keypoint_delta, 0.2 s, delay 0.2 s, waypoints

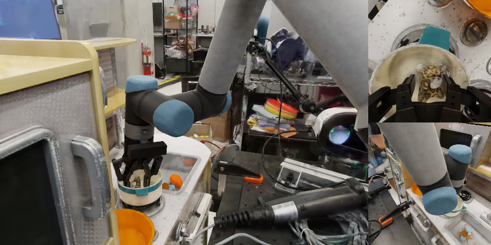R -132 430 644, -11 99 2, -89 -9 -45, 44. Camera 483, 0 36 93, 100 0 0

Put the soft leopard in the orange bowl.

R500499500465497482537504518
